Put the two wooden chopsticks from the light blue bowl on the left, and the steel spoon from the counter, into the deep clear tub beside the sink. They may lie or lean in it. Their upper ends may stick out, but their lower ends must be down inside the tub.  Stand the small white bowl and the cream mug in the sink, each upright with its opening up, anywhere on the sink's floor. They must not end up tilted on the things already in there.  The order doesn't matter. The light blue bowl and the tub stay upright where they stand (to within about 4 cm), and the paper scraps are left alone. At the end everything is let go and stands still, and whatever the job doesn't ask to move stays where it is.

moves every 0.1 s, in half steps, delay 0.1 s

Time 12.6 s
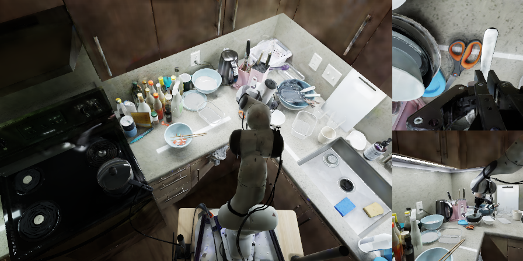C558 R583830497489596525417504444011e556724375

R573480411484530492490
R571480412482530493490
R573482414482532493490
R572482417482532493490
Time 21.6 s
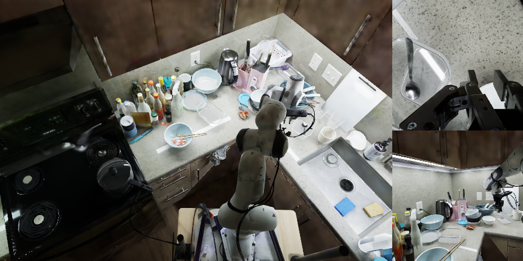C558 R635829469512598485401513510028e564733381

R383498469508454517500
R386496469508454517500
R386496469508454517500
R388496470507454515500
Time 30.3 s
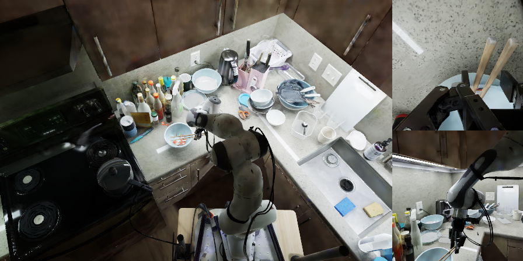C558 R494843454471596493490490401044e536714363

R501498502
hold
hold
R502498496
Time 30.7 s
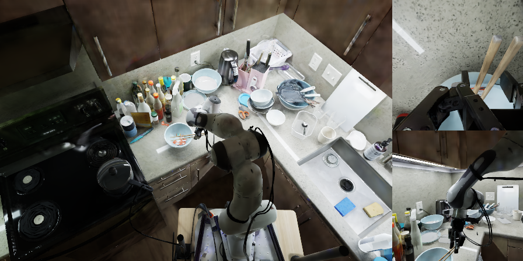C558 R494843455471596493490490401044e536715363

R502498496
R502498496
R502498496
R502498496
R502498496
R502498496
R502498496
R502498496
R502498496
R502498496
R500498497
R500498497
R500498497497500500460
R500498497497500500460
R502498499500500500460
R498496501500500500469
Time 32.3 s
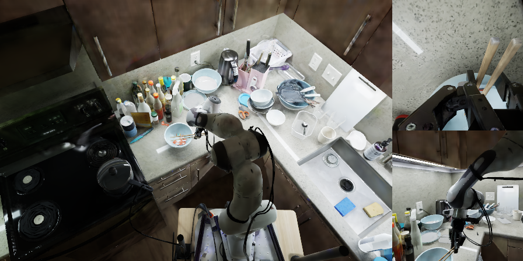C558 R494844454471596493490489401026e536714363

R498498501500500500479
R498498501500500500488
R498500501500500500489
R498500501500500500489
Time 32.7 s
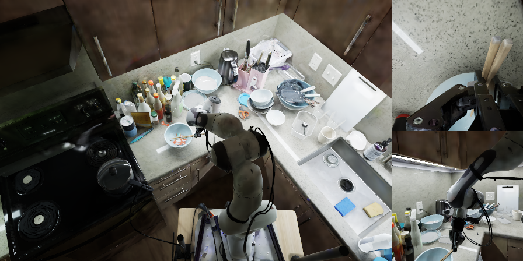C558 R494843454471595493490489401011e536714363

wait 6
R506474501
R512448499
R519424498
R526410498
R529406495
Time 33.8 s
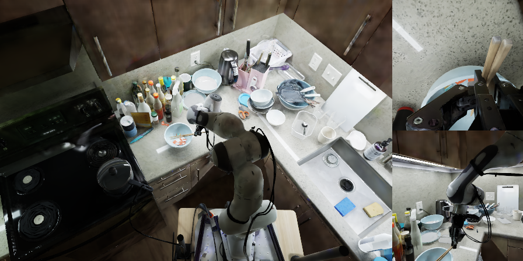C558 R494837454470595492491489401011e537712360

R532408493
R535412493
R535416493500502493490
R529444495500502493490
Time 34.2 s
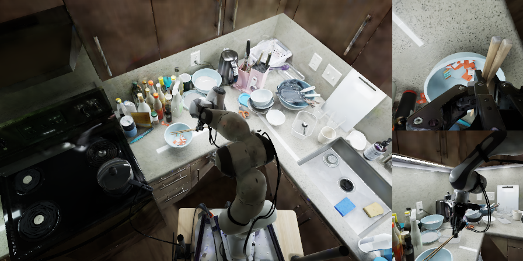C558 R497822454469595493491490401011e540708354

R522470499500502493490
R517494499498502494490
R516508501498504494490
R514510502498504494490
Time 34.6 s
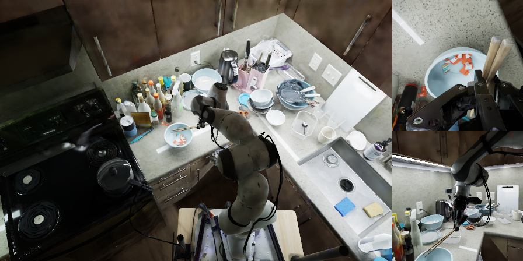C558 R498816453469595493492490401011e541706350

R515510503498504494490
R512510503
R507508502
R501506502
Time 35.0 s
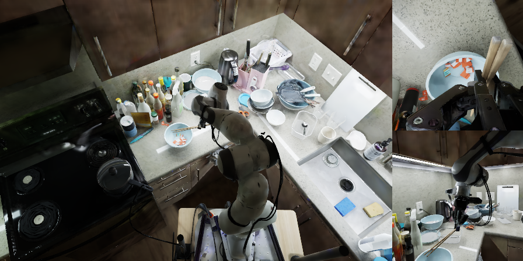C558 R500816453471595493490489401011e541706350

R498504501
R497502502
R497500502
R498498504
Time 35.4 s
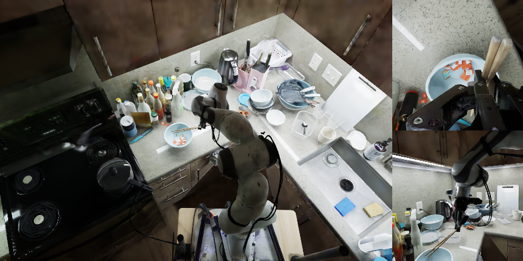C558 R500817453472596492490489401011e541706351

R498498504
R498498504
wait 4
R530502500500512500490
R559500498500524497490
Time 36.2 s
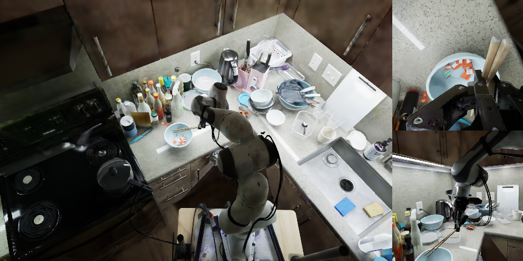C558 R500817453472596492489489401011e541706351

R586500494500534497490
R601500488502538496490
R605496480502540496490
R602492475502542496490
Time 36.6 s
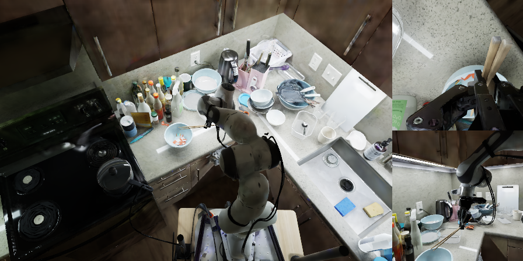C558 R511818455472596495474488404011e543706350

R599490472502542496490
R598490470502542496490
R598492470502542496490
R598492473502542496490
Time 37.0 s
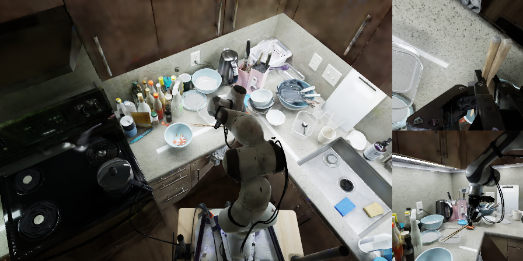C558 R526818454474596500455487412011e547704346

R598494473502542496490
R598494473502542496490
R598494473502542496490
R596494474504542495490
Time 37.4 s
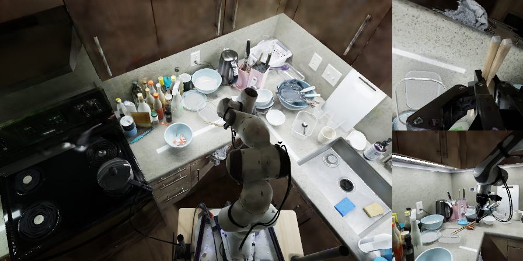C558 R541818453476597504437488423011e549702343

R596492474504540495490
R595492475502540496490
R595492475503542498490
R595494475503542498490
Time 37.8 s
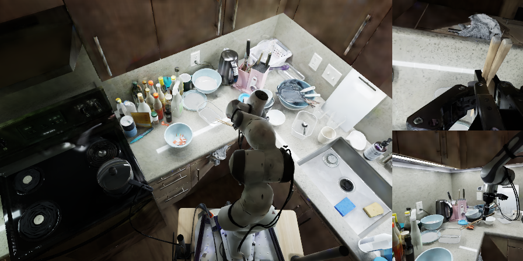C558 R556817452480598508422489438011e552701341

R595494475502542496490
R593496474502542496490
R593494476502542496490
R593496476502540496490
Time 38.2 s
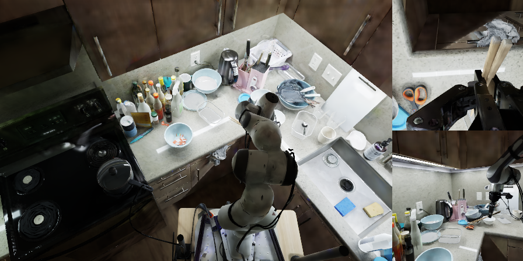C558 R571817451484598512411491456011e554701339

R593494476502540496490
R594496478502542496490
R593496479502542496490
R592498482502542496490
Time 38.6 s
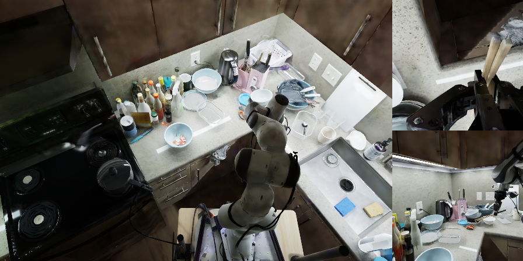C558 R586817449489598514403492476011e556701339

R593500484502540496490
R596500487501540494490
R598502490499542496490
R599502494499542496490
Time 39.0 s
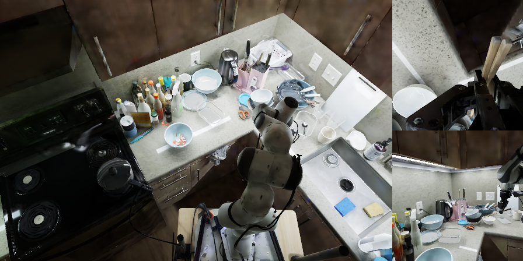C558 R600816447493598516400494496011e558701339

R600504496499542496490
R602504498501540494490
R602504498501540494490
R602504498501542494490
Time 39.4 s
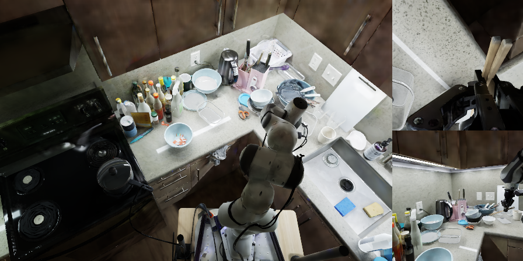C558 R615816446498599516402495517011e560702341

R603504496498542494490
R603504496498542494490
R602512502498540494490
R600518506499538496490
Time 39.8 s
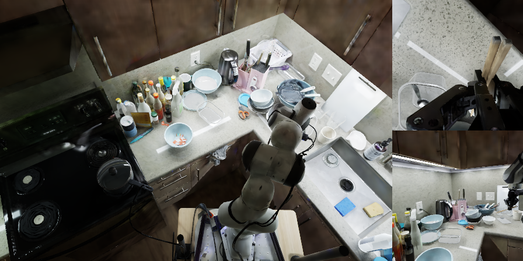C558 R629816445504599516407498538011e563704346

R593534519499530496490
R584548531498524497490
R568564546499516498490
R555576556502512499490
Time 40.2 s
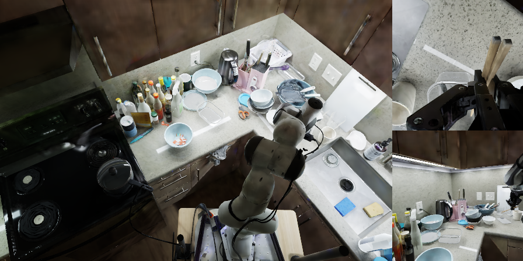C558 R642820446508599513414501551011e566709353

R537558548503506500490
R531556547
R527548545
R526542543506500501490
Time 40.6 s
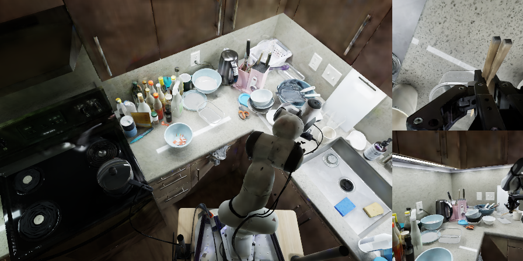C558 R648830451509599511416502554011e569716363

R521530534506500501490
R519526531506498501490
R516522528506498501490
R515518526507498502490
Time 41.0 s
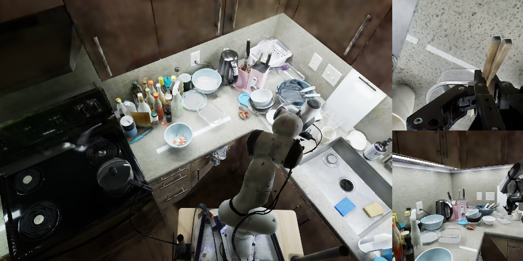C558 R650835455509599511416502555011e571720368

R515518523507498502490
R514516522506498501490
R513514520506496501490
R510514520506496501490
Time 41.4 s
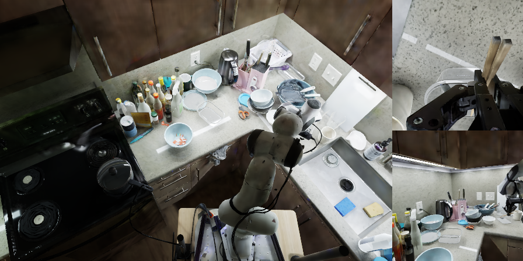C558 R652838457509599511417502556011e573723370

R510514520506496501490
R508510517506496501490
R508506514506496501490
R506500511506496501490
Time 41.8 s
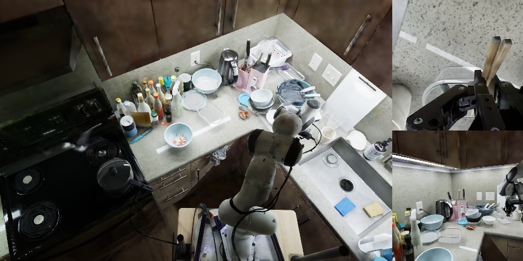C558 R652840458509599510417502555011e574725372

R505498509507496502490
R503496508507496502490
R503496508507496502490
R502498506506496501490
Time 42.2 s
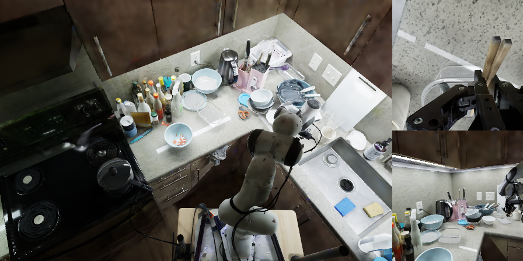C558 R653840459509599511417501555011e574725372

hold
hold
hold
hold
